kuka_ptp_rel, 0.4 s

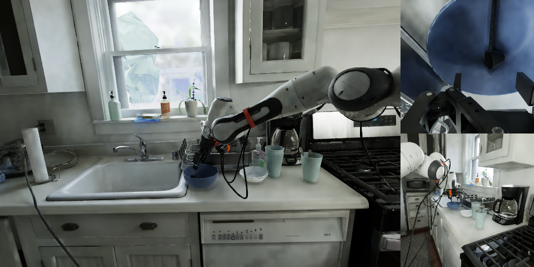R joints 1 58 23 -63 -23 143 -6, 846 233 95, 41 17 -90, -50 86 -7, 69. Camera 45 663 452, 85 -47 -22, -49 -87 -4

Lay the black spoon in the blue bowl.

PTP_REL {A1 -0.40, A2 -7.81, A3 1.10, A4 -4.70, A5 1.49, A6 -2.84, A7 1.43}
GRIP(87.7)
